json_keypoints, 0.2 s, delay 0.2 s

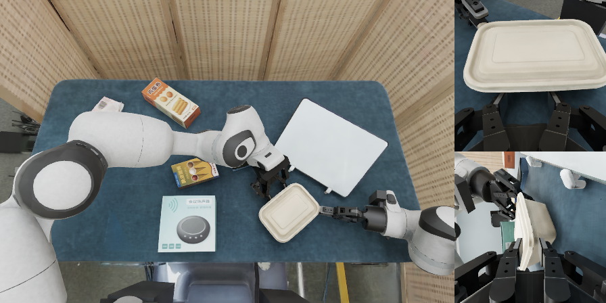R 350 -339 58, 14 95 -26, -4 -26 -96, 22. L 406 -188 28, -54 -45 -71, -64 77 0, 53. Camera 225 -23 839, 37 1 -93, 6 -100 1
{"right": {"points": [332.9, -453.3, 89.5, 351.1, -333.3, 78.2, 349.4, -344.3, 37.6]}, "left": {"points": [470.5, -133.8, 113.0, 382.5, -160.3, 27.7, 429.5, -216.3, 27.9]}}

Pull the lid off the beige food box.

{"right": {"points": [336.9, -448.6, 88.0, 354.6, -328.5, 77.0, 353.0, -339.4, 36.2]}, "left": {"points": [470.1, -133.7, 113.5, 382.1, -160.0, 28.0, 429.2, -216.2, 28.2]}}
